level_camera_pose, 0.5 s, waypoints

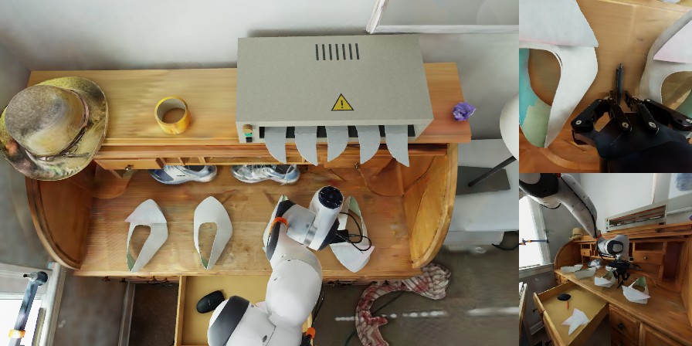R 167 1279 267, -2 100 -1, -99 -2 -10, 30. Camera 1435, -2 94 34, 100 2 0
R542820317498600499401498490030

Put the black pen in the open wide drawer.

R541821317495600499401495489000
